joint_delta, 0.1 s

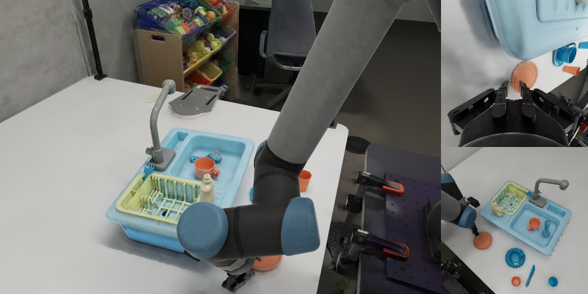R joints -164 -52 125 -145 -115 29, 380 137 34, -15 -48 -86, -13 -86 50, 26. Camera 282 541 642, 31 -75 -59, -92 -39 0

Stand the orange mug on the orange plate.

R504485500517499499501
